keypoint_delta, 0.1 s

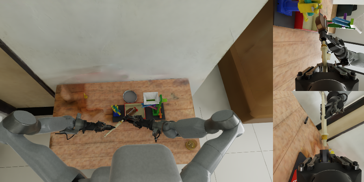R -65 1136 355, -92 25 31, -7 -87 50, 25. L -140 1095 280, 94 34 2, 33 -93 17, 14. Camera 1272, 0 90 44, 100 0 0

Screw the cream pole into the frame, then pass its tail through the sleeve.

R500500502498477512502520488 L499501501495513498504488502
